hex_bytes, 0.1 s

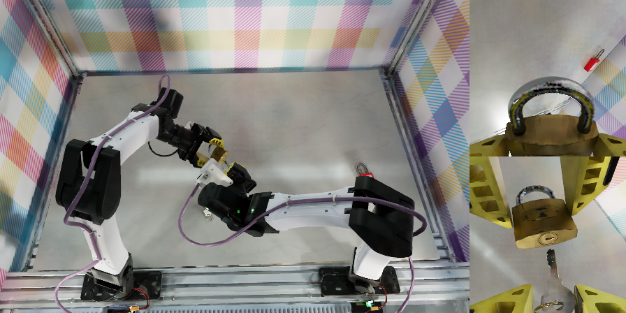R -10 804 434, -12 42 90, 64 -66 39, 23. L -53 815 497, 79 61 -6, 52 -63 58, 47. Camera 948, 0 86 51, 100 0 0

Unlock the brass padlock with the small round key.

800800800800800800FFF800800800800800800FA5
